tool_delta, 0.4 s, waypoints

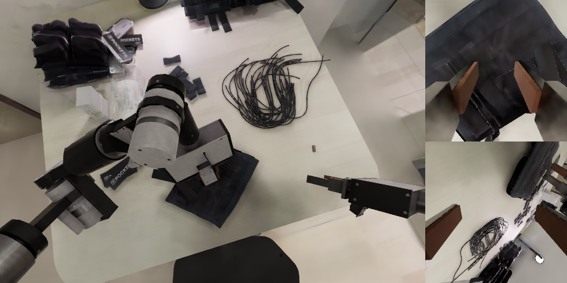R 214 530 56, -68 67 30, -72 -69 -8, 73. L -39 566 67, 15 94 -30, -90 1 -43, 36. Camera 640, -6 96 27, 100 6 0

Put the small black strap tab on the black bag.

R501500500500500500501 L468532432500501499501
